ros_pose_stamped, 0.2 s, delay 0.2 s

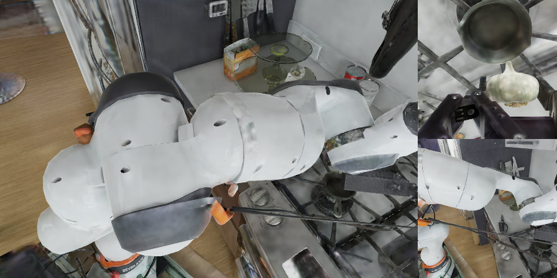R 512 -355 131, 34 21 -91, -51 86 1, 57. Camera -89 -359 779, 52 41 -75, 62 -78 0
pose: {position: {x: 0.5119, y: -0.3552, z: 0.1312}, orientation: {x: -0.255, y: 0.944, z: 0.060, w: 0.199}}
gripper: {position: 0.0569}

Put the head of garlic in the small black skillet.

pose: {position: {x: 0.5045, y: -0.3770, z: 0.1041}, orientation: {x: -0.234, y: 0.956, z: 0.043, w: 0.169}}
gripper: {position: 0.0170}
